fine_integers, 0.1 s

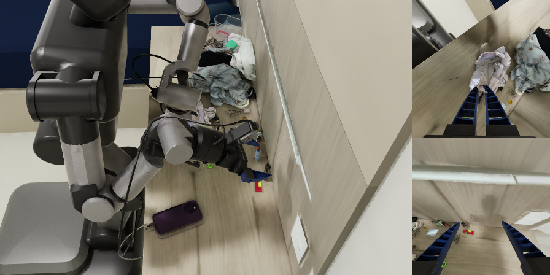R 444 -216 261, 83 13 -54, 15 -99 -1, 102. L 227 110 95, 1 50 -87, 57 71 41, 12. Camera 255 -863 1149, 4 64 -77, 100 -6 0
44419,-21628,26055,-26815,-2017,-14623,10220,22729,11026,9549,-8770,-27679,-7453,1245

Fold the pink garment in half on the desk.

44419,-21628,26055,-26815,-2017,-14623,10220,22604,10914,9319,-8908,-27654,-7464,4182
